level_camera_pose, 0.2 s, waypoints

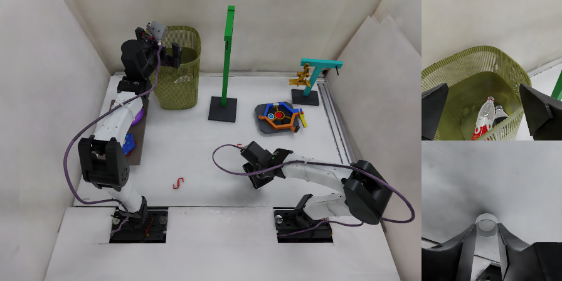R 189 912 331, -13 96 24, 87 -1 49, 28. L -145 557 711, 41 -8 91, 91 13 -40, 90. Camera 943, 0 87 50, 100 0 0
R547728333487596524587499549028 L464639428541492591591513460090

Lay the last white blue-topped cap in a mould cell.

R547721334485596525587500549018
